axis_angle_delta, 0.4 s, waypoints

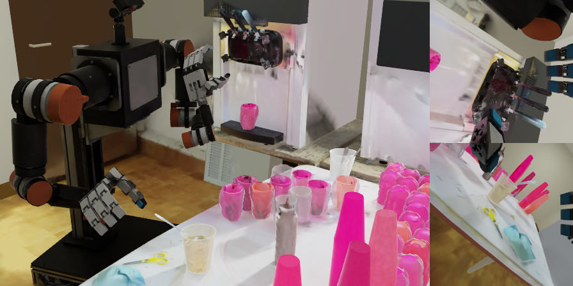R 278 -477 138, 78 0 -62, 1 100 2, 141, tips -102 -34 150, -162 -199 128, -134 -218 125, -105 -237 123. L 273 337 419, 30 95 0, -79 25 56, 114, tips -103 44 145, -140 179 140, -110 195 139, -78 205 138. Camera 981 -1682 862, -32 88 -34, 94 34 0

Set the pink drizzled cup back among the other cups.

right thumb: 0.0 0.0 0.0; index: 0.0 0.0 0.0; middle: -0.1 -0.1 -0.1; ring: 0.0 0.0 0.0
left position: -2.4 -2.5 -6.0; rotation: -0.21 0.90 -0.39 8.3; gripper: 11.7; thumb: 0.1 0.0 0.0; middle: 0.0 0.0 0.0; ring: 0.0 0.1 0.0
